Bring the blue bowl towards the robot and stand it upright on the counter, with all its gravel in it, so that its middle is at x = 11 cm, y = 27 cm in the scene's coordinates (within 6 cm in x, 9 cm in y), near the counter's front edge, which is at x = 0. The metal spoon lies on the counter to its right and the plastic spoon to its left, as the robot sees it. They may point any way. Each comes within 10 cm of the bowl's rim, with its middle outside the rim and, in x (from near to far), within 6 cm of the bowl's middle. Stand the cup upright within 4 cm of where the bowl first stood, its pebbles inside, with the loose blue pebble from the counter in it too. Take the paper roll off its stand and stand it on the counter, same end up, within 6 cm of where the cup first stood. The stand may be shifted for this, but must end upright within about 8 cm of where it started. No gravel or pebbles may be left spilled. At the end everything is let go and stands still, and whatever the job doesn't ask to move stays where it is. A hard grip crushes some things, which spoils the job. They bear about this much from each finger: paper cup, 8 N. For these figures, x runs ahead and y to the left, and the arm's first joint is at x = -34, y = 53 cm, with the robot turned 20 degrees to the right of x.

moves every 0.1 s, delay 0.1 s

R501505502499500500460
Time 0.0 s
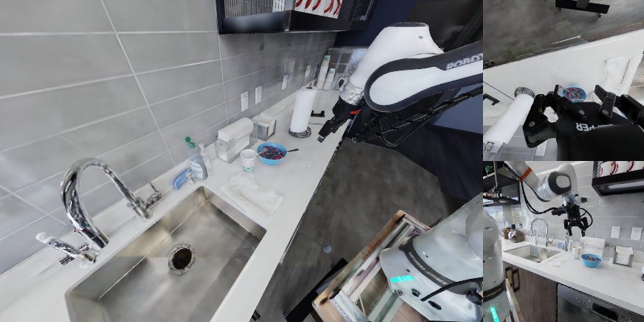C541 R583584380493597524420509440088e641491262

R501510504499500500460
R503524511497499499460
R504536517496498499460
R507554526494497498460
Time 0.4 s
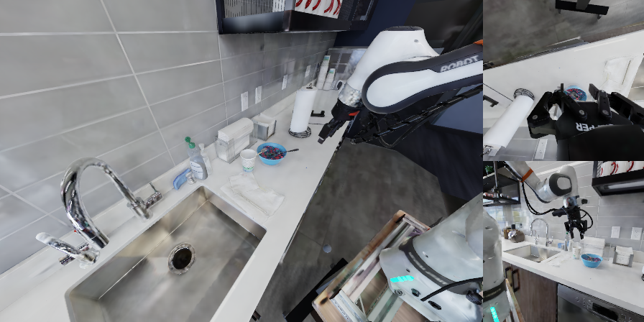C541 R584587381494597523420509440060e640490265

R508566532492497498469
R508575536491497497480
R506578539490496497490
R505578540490496497500
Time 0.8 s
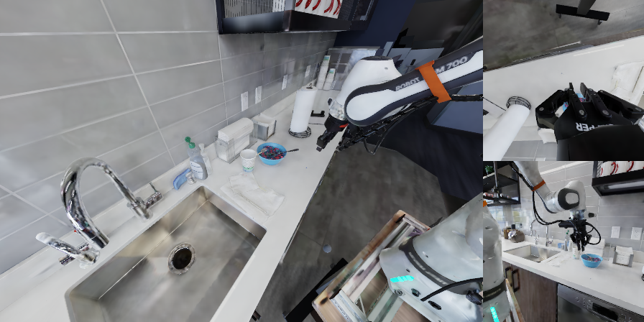C541 R587605387496599515422506438024e633488280

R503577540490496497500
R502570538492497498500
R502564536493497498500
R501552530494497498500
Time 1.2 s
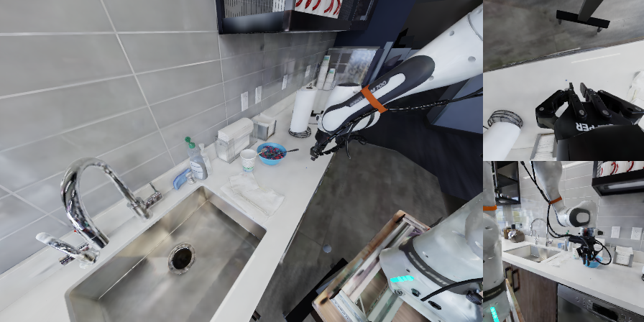C541 R590629397499600504424502435024e620492305

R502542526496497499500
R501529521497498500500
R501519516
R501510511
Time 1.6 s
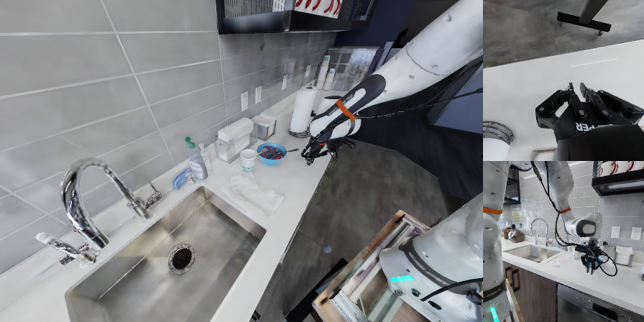C541 R590639402501600500425501434024e614497317

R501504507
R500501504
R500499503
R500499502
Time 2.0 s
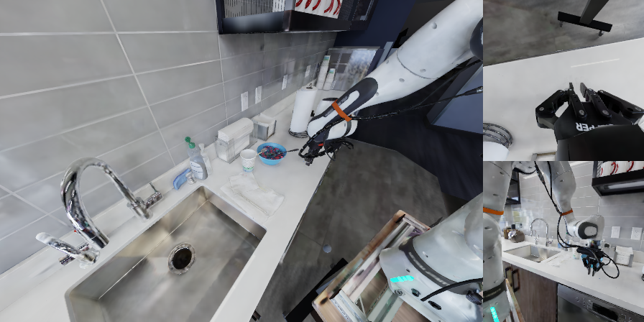C541 R591641404501600499425501434024e613498319

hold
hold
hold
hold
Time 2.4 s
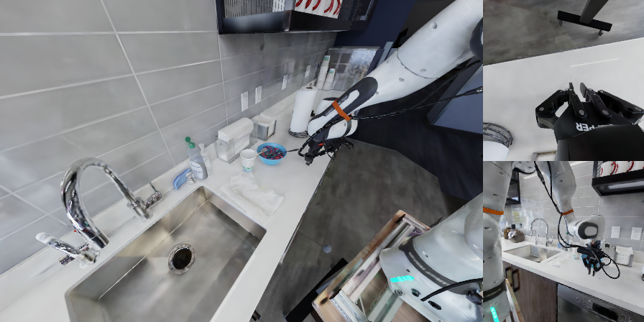C541 R591641404500600500425500434024e613498319

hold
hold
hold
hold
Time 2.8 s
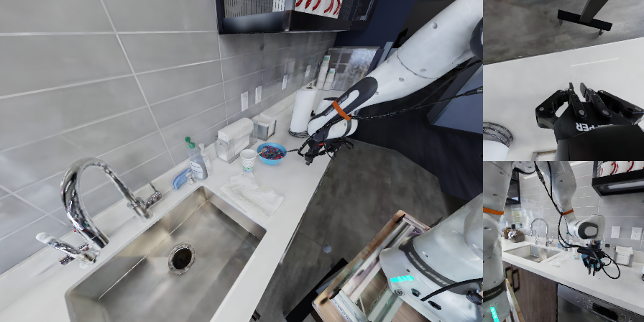C541 R591641404500600500425500434024e613498320

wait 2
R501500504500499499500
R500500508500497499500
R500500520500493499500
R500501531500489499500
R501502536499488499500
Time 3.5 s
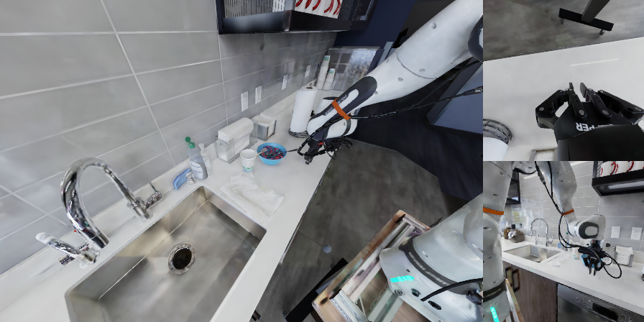C541 R590640408499600501429501430024e613499321

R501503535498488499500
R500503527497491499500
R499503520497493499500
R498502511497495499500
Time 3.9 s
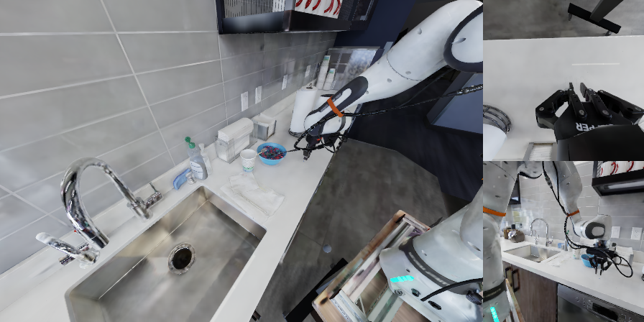C541 R591641416499600502435501424024e612502325

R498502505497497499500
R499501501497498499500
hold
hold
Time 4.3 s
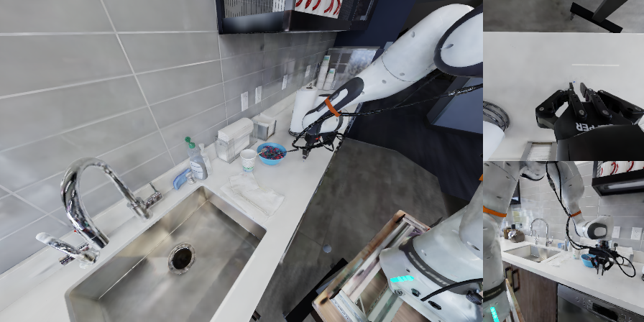C541 R591641419500600502438501422024e611503327

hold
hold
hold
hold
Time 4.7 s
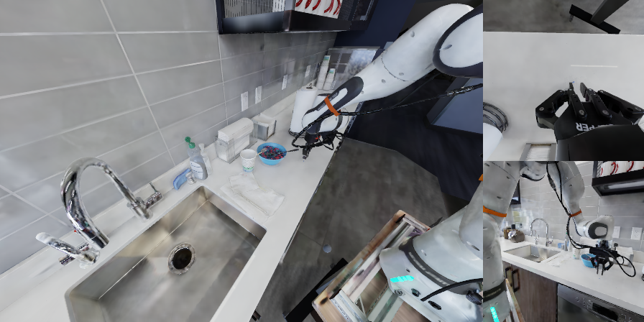C541 R590641418500600500438500421024e611504328

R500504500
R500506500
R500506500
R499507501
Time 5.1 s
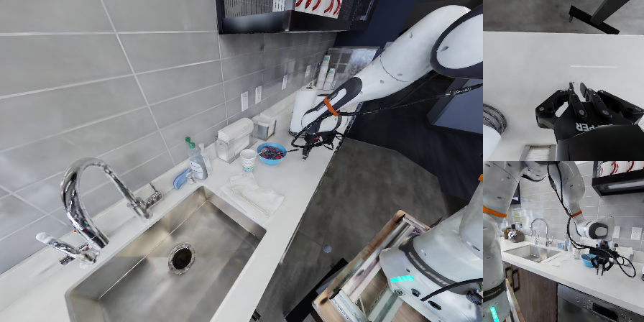C541 R591642418500600499438499421024e611504328

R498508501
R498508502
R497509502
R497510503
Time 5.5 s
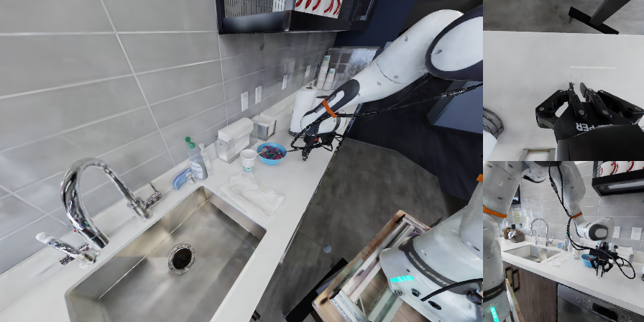C541 R590644418501600498438499421024e610505330

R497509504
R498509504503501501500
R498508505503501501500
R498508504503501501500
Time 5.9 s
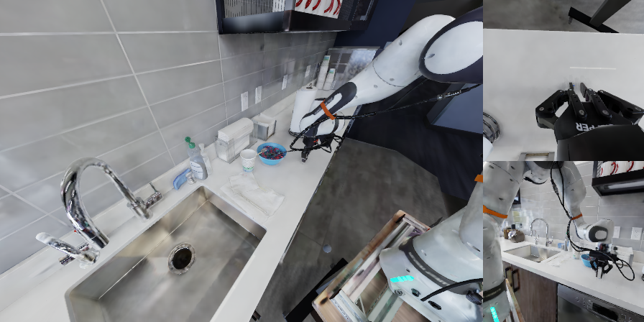C541 R590647418501600497439499421024e610506331

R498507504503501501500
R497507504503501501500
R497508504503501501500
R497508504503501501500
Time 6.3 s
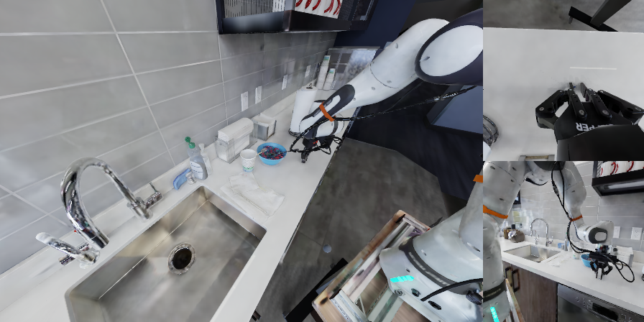C541 R590649418501600497439499421024e609507332

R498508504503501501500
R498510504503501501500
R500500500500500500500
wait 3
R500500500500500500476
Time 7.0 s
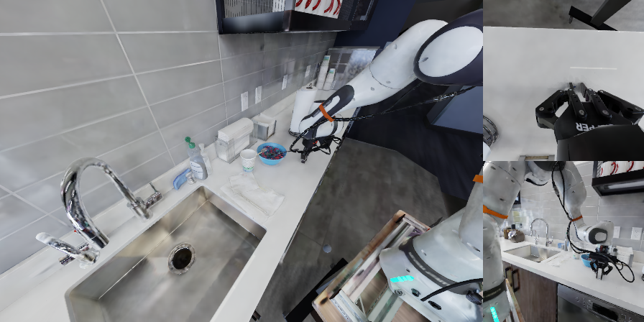C541 R590649418501600498439499421024e609507332

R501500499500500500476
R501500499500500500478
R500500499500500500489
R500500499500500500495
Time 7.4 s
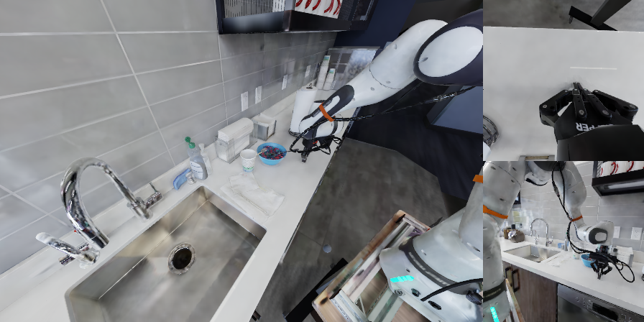C541 R590649418501600498439499421005e609507332

R500500499500500500495
R500495499501500500495
R500489499
R499476498501501501495
R499462498502501501495
R495455489
